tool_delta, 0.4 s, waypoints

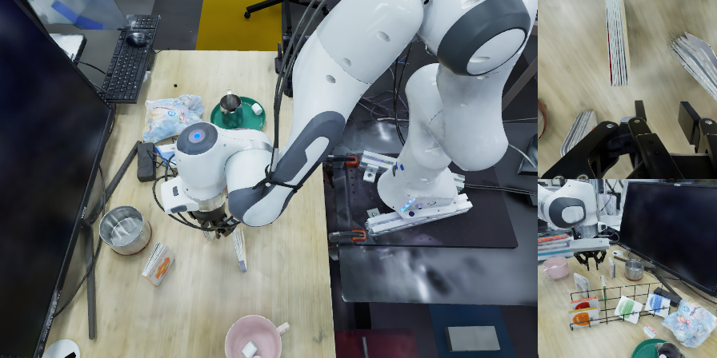R -136 830 336, -5 100 -5, 87 1 -49, 37. Camera 972, 0 87 50, 100 0 0

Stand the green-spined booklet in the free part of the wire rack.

R544452500497507492501
